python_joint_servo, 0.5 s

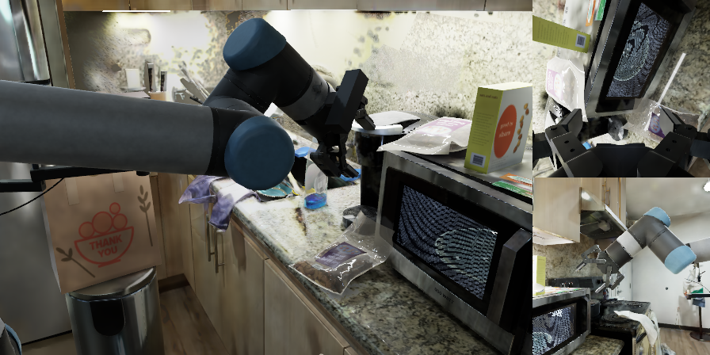R joints -178 -90 101 -150 -79 65, 626 202 355, 74 22 -64, -52 -43 -74, 85. Camera 262 -442 580, 27 89 -36, 96 -29 0
arm.servo_j([-3.110, -1.579, 1.768, -2.625, -1.376, 1.141])
arm.gripper.move(0.085)

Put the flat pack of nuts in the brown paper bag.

arm.servo_j([-3.020, -1.492, 1.784, -2.897, -1.339, 1.315])
